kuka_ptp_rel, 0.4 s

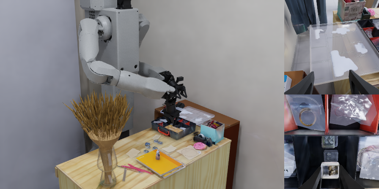R joints -64 -30 95 84 -16 -46 49, 557 -3 52, -1 17 -99, 100 5 0, 24. L joints -36 11 4 -126 9 26 6, 410 249 123, 89 -13 -44, -14 -99 1, 51. Torso joints -85. Base. Camera 1764 -1296 884, -71 62 -34, 66 76 0

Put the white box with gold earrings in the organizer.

R: PTP_REL {A1 2.16, A2 0.53, A3 -1.59, A4 -1.23, A5 1.68, A6 0.42, A7 0.71}
R: GRIP(19.5)
L: GRIP(50.0)
